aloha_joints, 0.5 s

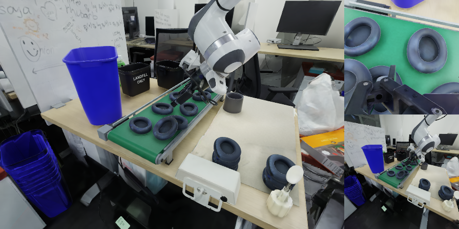R joints -3 30 17 -111 90 168 62, 702 139 149, 56 42 -71, 63 -77 4, 89. Camera 180 481 465, 72 -45 -53, -53 -85 0
[-0.057, 0.524, 0.293, -1.940, 1.570, 2.936, 1.079, 1.00]

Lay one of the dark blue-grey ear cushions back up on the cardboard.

[-0.064, 0.606, 0.305, -1.853, 1.675, 2.946, 1.023, 1.00]
